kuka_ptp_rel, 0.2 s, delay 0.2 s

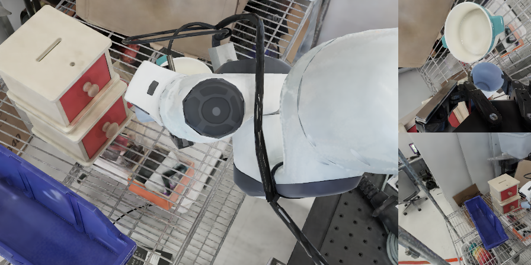R joints 47 45 -45 -126 -21 183 -11, 649 -5 110, 46 -35 -81, -62 53 -58, 47. Camera 356 389 864, 25 -43 -87, -87 -49 0

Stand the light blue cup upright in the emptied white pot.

PTP_REL {A1 -1.49, A2 0.05, A3 -0.48, A4 2.09, A5 -3.24, A6 -3.34, A7 -5.81}
GRIP(7.5)
